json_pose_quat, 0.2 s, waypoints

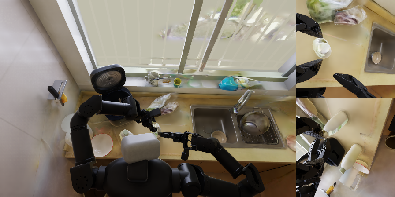R 327 -129 212, 36 79 -49, -35 60 72, 58. L 404 -93 159, 9 -49 -87, -98 -19 0, 62. Camera -91 -36 1322, 53 1 -85, 3 -100 1
{"right": {"position": [0.327, -0.129, 0.212], "rotation": [0.248, -0.074, 0.860, 0.439], "gripper": 0.058}, "left": {"position": [0.404, -0.093, 0.159], "rotation": [0.166, 0.746, -0.614, 0.199], "gripper": 0.062}}

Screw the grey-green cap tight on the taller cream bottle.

{"right": {"position": [0.342, -0.135, 0.213], "rotation": [0.266, -0.165, 0.871, 0.378]}, "left": {"position": [0.403, -0.074, 0.172], "rotation": [0.146, 0.763, -0.583, 0.238], "gripper": 0.064}}
